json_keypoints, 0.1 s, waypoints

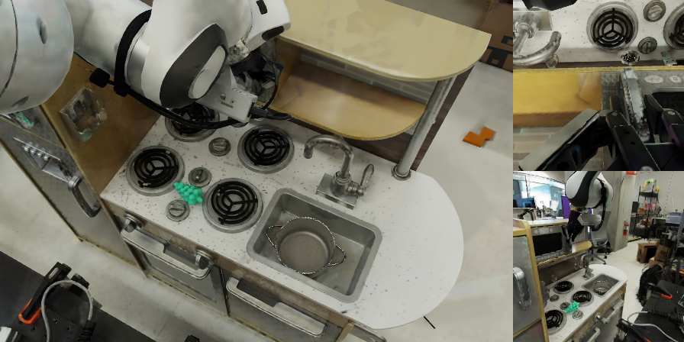R 762 7 331, 41 1 -91, -5 100 -1, 25. Camera 282 -281 950, 45 26 -86, 50 -87 0
{"arm": {"points": [713.5, 5.0, 440.7, 763.6, -15.6, 331.3, 761.3, 29.0, 331.0]}}

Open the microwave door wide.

{"arm": {"points": [717.1, 6.3, 440.7, 766.0, -7.3, 330.8, 764.5, 25.0, 330.9]}}
